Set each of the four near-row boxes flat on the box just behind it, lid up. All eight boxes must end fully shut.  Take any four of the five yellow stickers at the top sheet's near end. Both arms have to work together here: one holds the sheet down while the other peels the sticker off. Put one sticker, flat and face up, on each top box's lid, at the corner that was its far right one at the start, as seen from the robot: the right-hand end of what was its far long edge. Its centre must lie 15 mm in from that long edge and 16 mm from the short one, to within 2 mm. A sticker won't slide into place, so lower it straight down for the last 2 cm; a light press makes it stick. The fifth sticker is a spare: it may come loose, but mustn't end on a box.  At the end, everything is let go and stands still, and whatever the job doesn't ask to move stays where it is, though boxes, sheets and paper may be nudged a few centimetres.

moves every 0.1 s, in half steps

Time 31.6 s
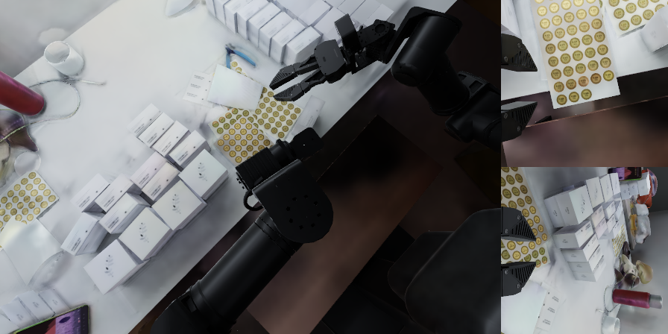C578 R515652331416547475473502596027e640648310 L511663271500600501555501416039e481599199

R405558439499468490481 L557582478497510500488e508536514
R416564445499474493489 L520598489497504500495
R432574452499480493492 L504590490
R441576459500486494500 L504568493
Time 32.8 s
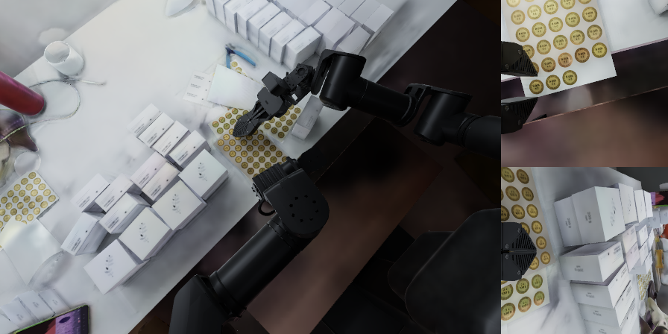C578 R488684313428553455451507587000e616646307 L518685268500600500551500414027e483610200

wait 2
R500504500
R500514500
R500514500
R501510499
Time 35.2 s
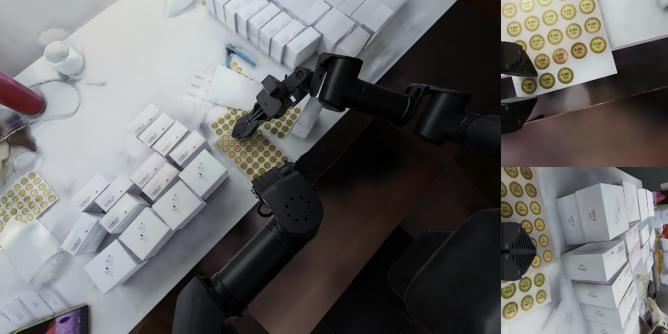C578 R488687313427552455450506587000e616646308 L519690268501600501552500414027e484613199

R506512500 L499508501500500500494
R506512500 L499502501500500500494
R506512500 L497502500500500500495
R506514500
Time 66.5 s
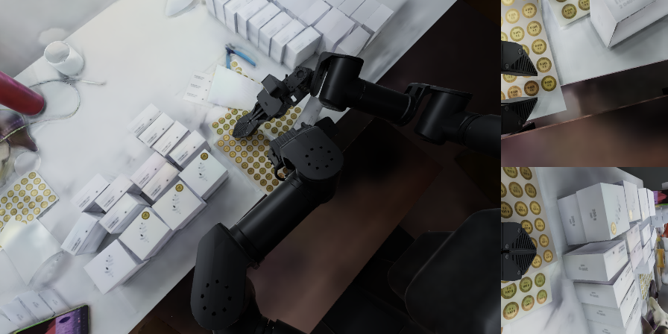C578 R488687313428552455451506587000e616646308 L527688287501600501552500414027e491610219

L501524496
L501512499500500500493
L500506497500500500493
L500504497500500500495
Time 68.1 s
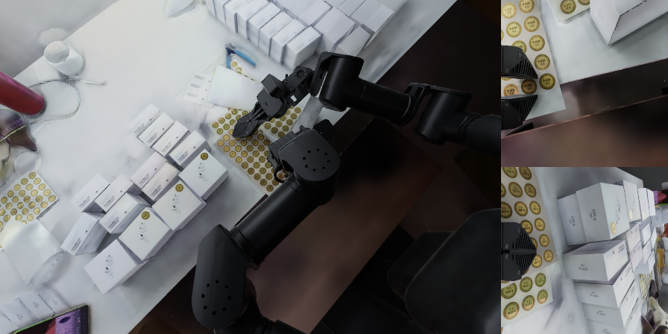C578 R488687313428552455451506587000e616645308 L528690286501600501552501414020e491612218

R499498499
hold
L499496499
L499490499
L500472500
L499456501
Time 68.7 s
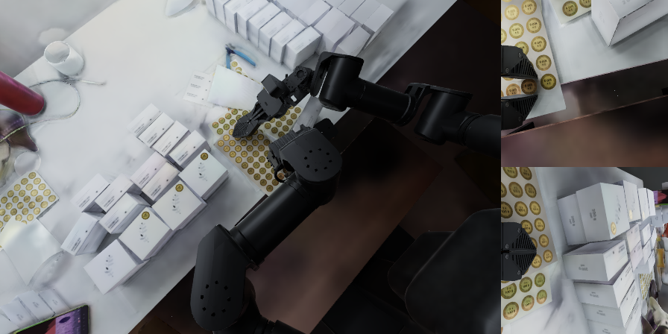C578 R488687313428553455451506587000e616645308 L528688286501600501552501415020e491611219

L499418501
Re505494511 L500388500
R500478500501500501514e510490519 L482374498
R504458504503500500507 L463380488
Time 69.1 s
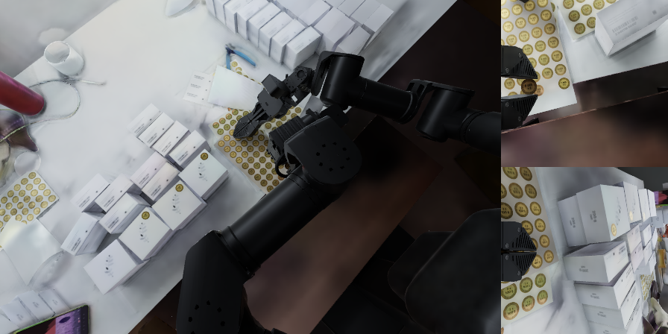C578 R489687313428553455451507587002e617645310 L526669285501600500552500415020e488599219

R508440509501500501519 L421424468501496501500
R508430511500500506514 L389464451
R512440516500500506529 L375492437497494500500
R517448514500500503522 L374496438497492500500
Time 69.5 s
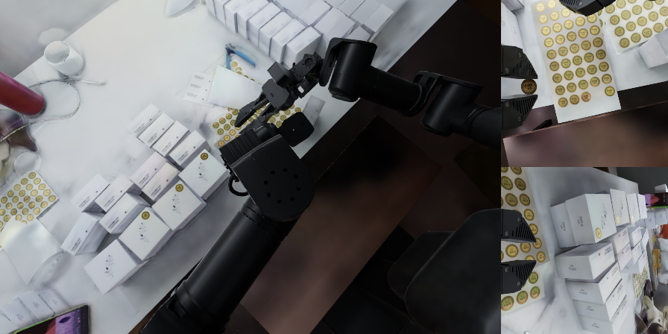C578 R492677315428553455451507587023e620643313 L506659277501600501554501416020e481591201

R517452514500500503533 L374500438499492501500
R514448514501500504524 L372500440500492500500
R515450513500500503534 L374500438499492499500
R515450513500500503524 L371500438500492500500
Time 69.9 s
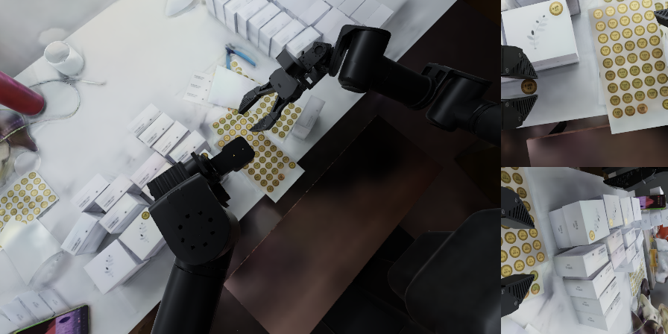C578 R496670317428554455451507587060e623642315 L479659264501600501558500419020e479591182

R517450514501500504533 L371500438500492500500
R515450513501500504523 L372500437497492500500
R514454512500500503530 L371498438497492500500
R514456509500498503520 L371498438500492500500
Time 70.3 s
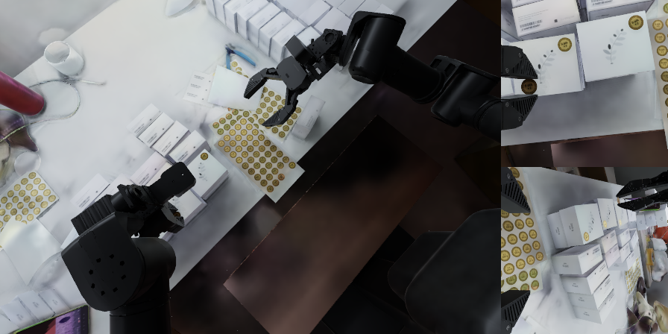C578 R500662320428553455451507587099e626640318 L450660250500600500561500421020e479591173

R506468506501498504513 L370498437500490500500
R499480501501500504505 L370500437500490500500
R497488497 L375504440499492499500
R497490497 L382506441499492499500
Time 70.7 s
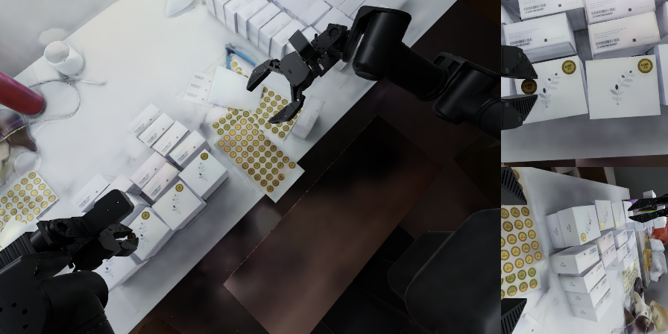C578 R501660321428553456451506587108e627639319 L423660238500600500565501424020e479592177

R497490497 L414508458499494499500
R496490499 L443508469
R497492500 L473504487
R499494501 L492500494
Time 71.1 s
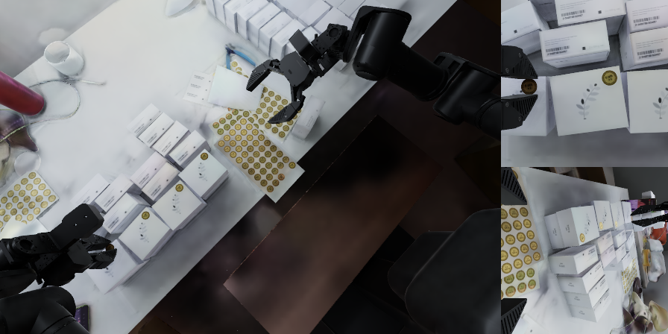C578 R501660320428553455451506587108e627639319 L412662232500600500566500425020e479593187

R499496501
L504498504e500506494
L506500503e500506494
L506500506
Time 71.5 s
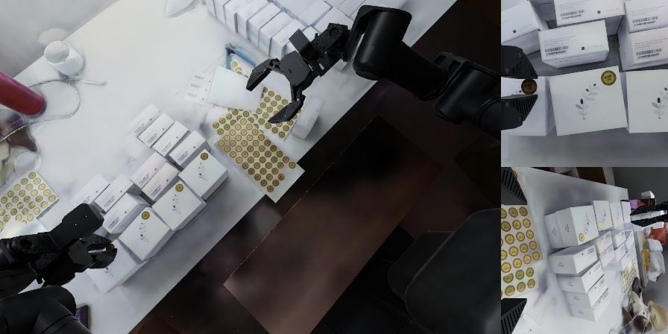C578 R501659321427552456451506587108e627639319 L413662233500600500566500425020e479593187

hold
hold
hold
hold
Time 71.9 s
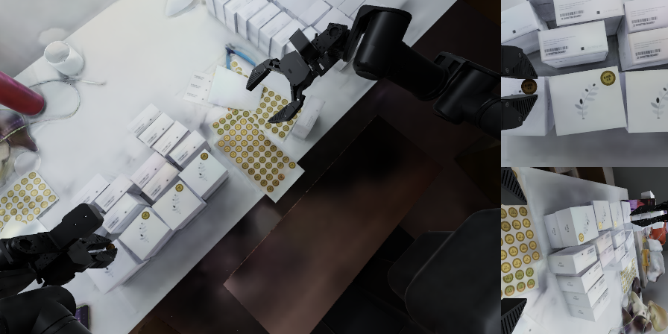C578 R501659321427552456451506587108e627639319 L413661233500600500566500425020e479593187

hold
hold
hold
L497504497
L494506494
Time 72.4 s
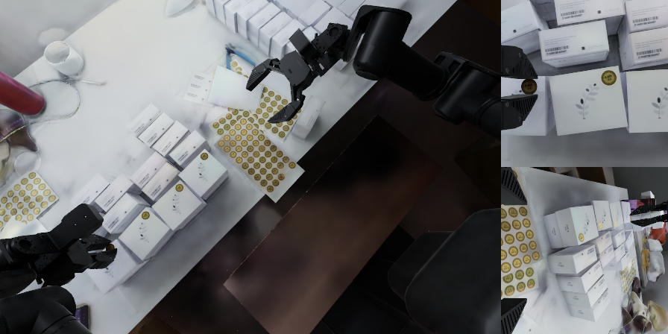C578 R501659321427552456451506587108e627639319 L413662232500600500566500425020e479594188

L496514496
L497520500
L499522501
L500522500
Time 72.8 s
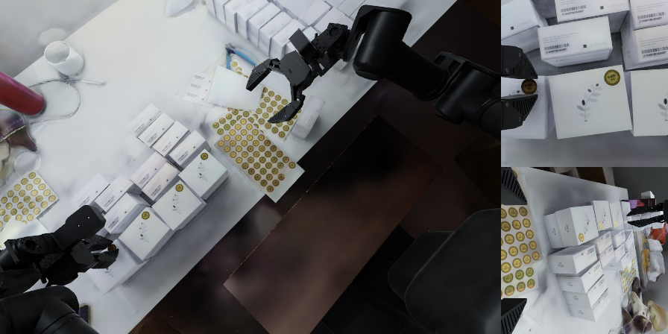C578 R501659321427552456451506587108e627639319 L412665232500600500566500425020e479595189

L500518500
L500514500
L500508500
L500506500
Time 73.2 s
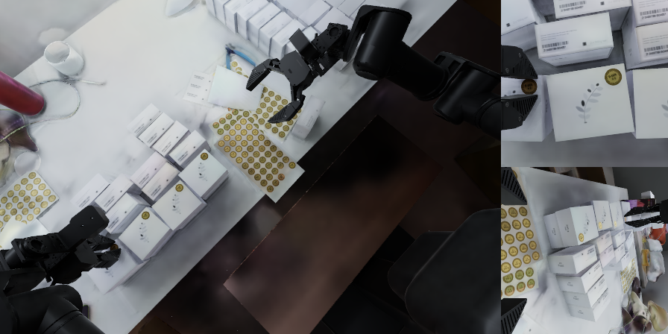C578 R501659321427552456451506587108e627639319 L412667232500600500566500425020e479596190

L500504500
L500504500
L500504500
L500504500
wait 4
L501504499500500500514
L501504499500500500507
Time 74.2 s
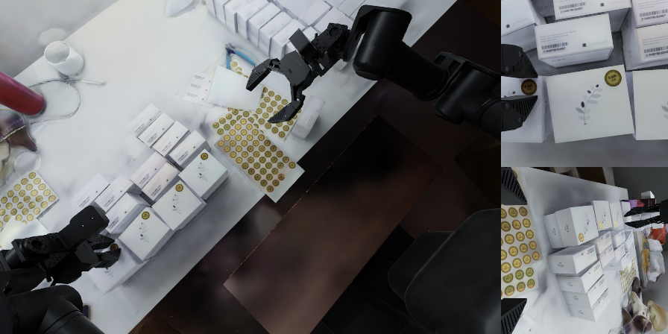C578 R501659321427552456451506587108e627639319 L412668233500600501566501425025e479596189

hold
L503502497
hold
L503502497
L503482497
L503462497
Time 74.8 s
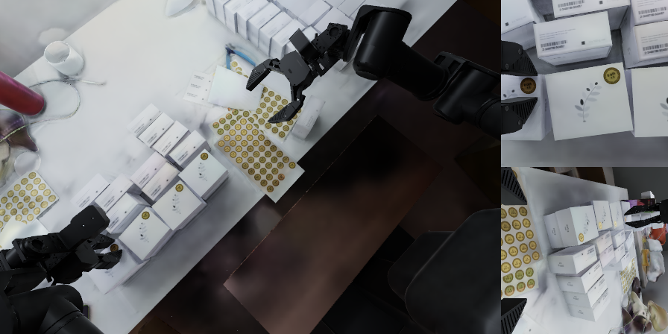C578 R501659321427552456451506587108e627639319 L413667232501600500566499425027e479596189

L507440502501500501515
L516428502501500501515
L523436503501502501528
L525448506501502501521
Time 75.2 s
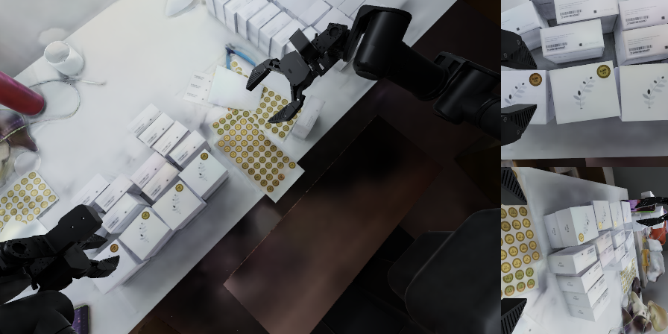C578 R501659321427552456451506587108e627639319 L416656232501600499566499425045e479591181

L527456502501500501532
L525456503501500501523
L527454502501502501532
L527454502501502501523
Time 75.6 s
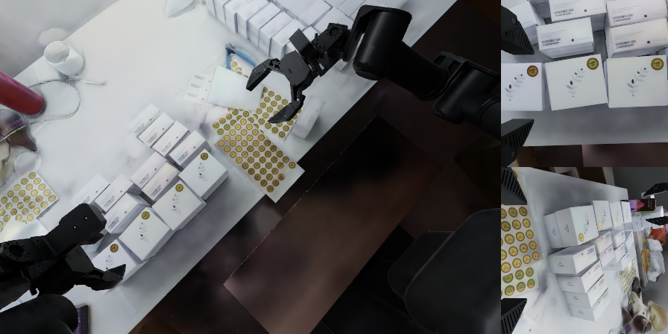C578 R501659321427552456451506587108e627639319 L422648231501600499566499425085e479589174

L524458502501500501528
L520462503501500501519
L510476502501500501511e503482489
L501488501e502484493
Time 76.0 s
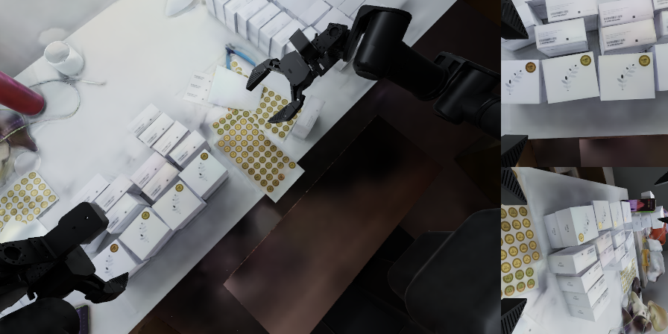C578 R501659321427552456451506587108e627639319 L426643232500600500566500425108e480587170

L497494497
L500494500
L500494500
L499494501
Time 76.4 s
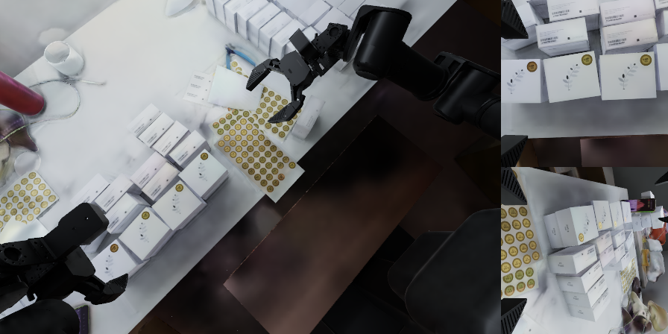C578 R501659321427552456451506587108e627639319 L426642231500600499566500425108e480586170

L499496501
hold
hold
hold
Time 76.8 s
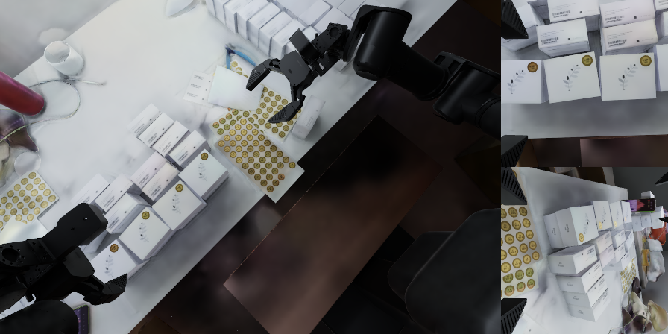C578 R501659321427552456451506587108e627639319 L426642231500600500567500425108e480586170

hold
hold
hold
hold
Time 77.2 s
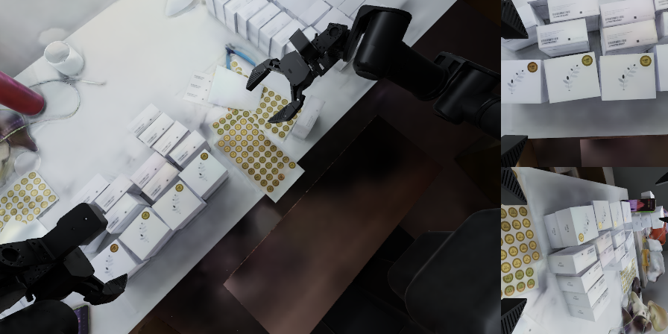C578 R501659321427552456451506587108e627639319 L426642231500600500567500425108e480586170

hold
hold
hold
hold
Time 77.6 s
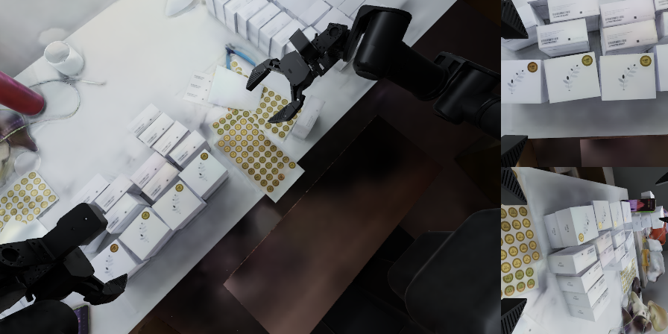C578 R501659321427552456451506587108e627639319 L426642231500600500567500425108e480586170

done
